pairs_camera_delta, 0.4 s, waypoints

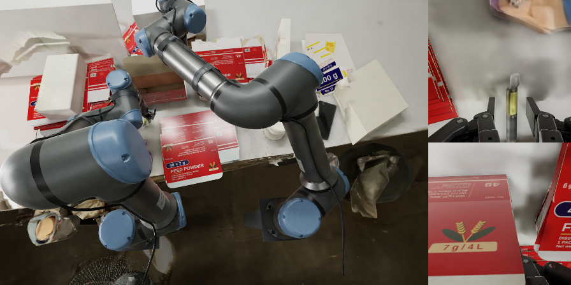R -131 -289 993, 5 62 78, 99 -13 5, 3. L -308 -103 1052, 1 32 95, -100 -8 3, 35. Camera 979, 0 -32 -95

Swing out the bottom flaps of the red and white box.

R: position x=+0 y=+0 z=-24 rotation rx=+3.3 ry=-0.2 rz=+0.1 grip=-3 | L: position x=+7 y=-28 z=-73 rotation rx=+1.5 ry=-0.5 rz=-1.4 grip=+52
